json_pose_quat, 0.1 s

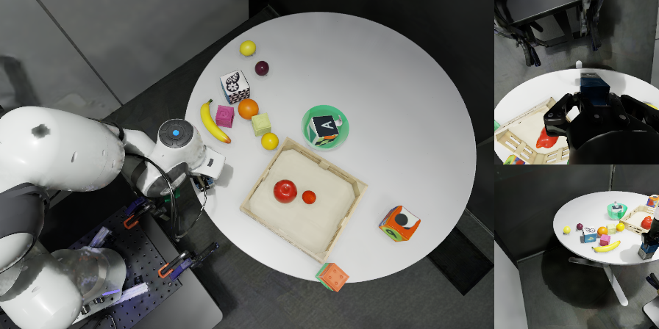R 390 48 87, 0 0 -100, 25 97 0, 45. Camera 340 -255 1063, 18 24 -95, 78 -63 -1
{"arm": {"position": [0.390, 0.048, 0.087], "rotation": [0.002, 0.125, 0.992, 0.000], "gripper": 0.045}}

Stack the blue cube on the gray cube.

{"arm": {"position": [0.390, 0.047, 0.087], "rotation": [0.002, 0.122, 0.993, 0.002], "gripper": 0.004}}
